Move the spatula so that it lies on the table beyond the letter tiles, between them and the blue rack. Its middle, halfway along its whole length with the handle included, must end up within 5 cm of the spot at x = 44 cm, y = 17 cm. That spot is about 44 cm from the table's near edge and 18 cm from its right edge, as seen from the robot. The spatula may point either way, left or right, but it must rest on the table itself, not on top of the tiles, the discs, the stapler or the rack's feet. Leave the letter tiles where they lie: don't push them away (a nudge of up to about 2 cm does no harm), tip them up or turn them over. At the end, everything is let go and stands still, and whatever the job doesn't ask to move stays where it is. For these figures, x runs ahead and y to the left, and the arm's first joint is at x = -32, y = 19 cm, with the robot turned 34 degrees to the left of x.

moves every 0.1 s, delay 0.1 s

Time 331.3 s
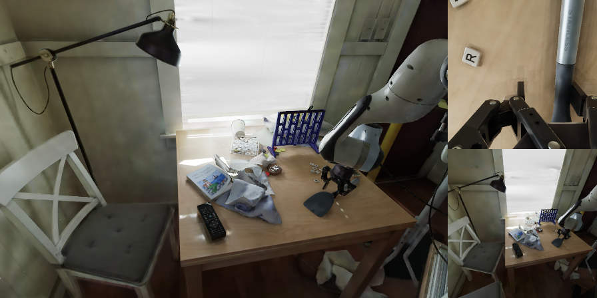C533 R620670427493599511556514418053e624518349

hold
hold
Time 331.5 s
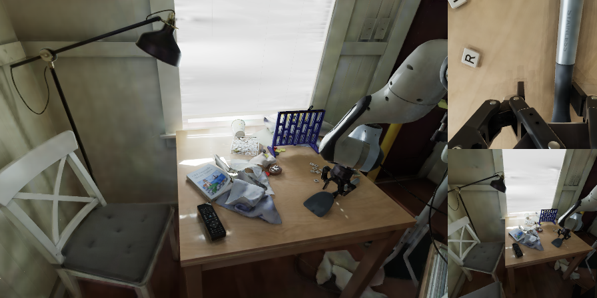C533 R620670427493599511555513418053e623518349

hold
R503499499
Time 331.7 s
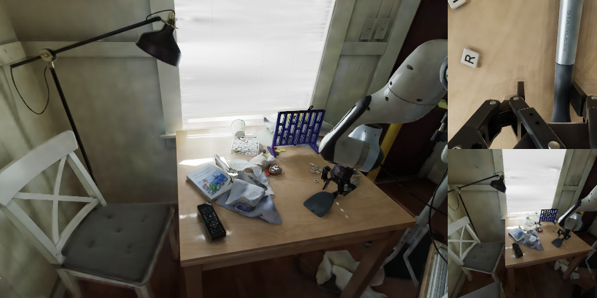C533 R620670427493599511555513418053e624518349

R507497498
R519496501
R529496504
